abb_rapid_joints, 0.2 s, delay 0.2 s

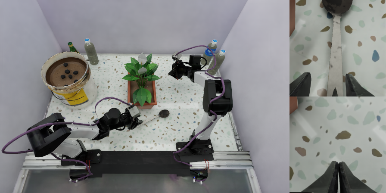R joints -3 103 63 0 -43 -28, 455 -225 104, 60 65 -46, 73 -69 -2, 0. L joints -58 79 18 43 9 3, 167 -17 81, 35 -88 -31, -93 -37 1, 32. Camera -204 10 951, 50 -6 -86, -8 -100 2
T_ROB_R: MoveAbsJ [-3.4,102.9,62.8,0.5,-42.9,-28.1], vmax, fine, tool0;
T_ROB_R: g_MoveTo 0.0;
T_ROB_L: MoveAbsJ [-58.5,79.2,17.9,43.1,9.0,3.2], vmax, fine, tool0;
T_ROB_L: g_MoveTo 31.8;

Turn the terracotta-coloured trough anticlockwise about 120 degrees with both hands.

T_ROB_R: MoveAbsJ [0.9,111.4,69.7,-1.8,-46.3,-33.9], vmax, fine, tool0;
T_ROB_L: MoveAbsJ [-50.9,64.6,13.9,23.1,7.7,4.0], vmax, fine, tool0;
T_ROB_L: g_MoveTo 32.1;
